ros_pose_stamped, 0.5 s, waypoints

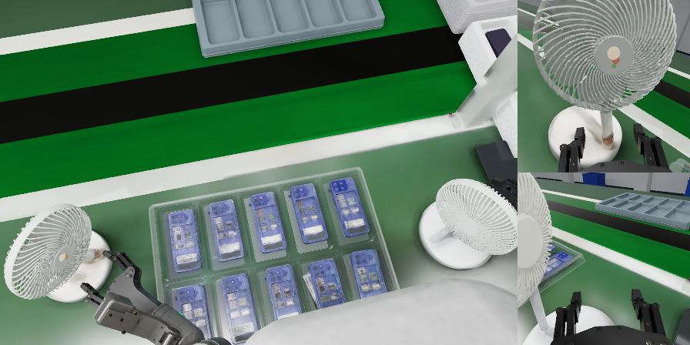R 312 -420 116, 74 65 -16, 66 -75 1, 61. L 302 324 121, 71 69 -14, 71 -68 21, 60. Camera 123 68 887, 38 -7 -92, -18 -98 0
right_pose: {position: {x: 0.3120, y: -0.4205, z: 0.1163}, orientation: {x: -0.712, y: -0.273, z: -0.607, w: 0.224}}
right_gripper: {position: 0.0614}
left_pose: {position: {x: 0.3020, y: 0.3241, z: 0.1215}, orientation: {x: -0.665, y: -0.358, z: -0.629, w: 0.182}}
left_gripper: {position: 0.0602}

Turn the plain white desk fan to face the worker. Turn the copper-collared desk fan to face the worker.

right_pose: {position: {x: 0.3250, y: -0.4163, z: 0.1385}, orientation: {x: -0.713, y: -0.271, z: -0.606, w: 0.227}}
right_gripper: {position: 0.0620}
left_pose: {position: {x: 0.3020, y: 0.3241, z: 0.1212}, orientation: {x: -0.666, y: -0.358, z: -0.630, w: 0.181}}
left_gripper: {position: 0.0615}
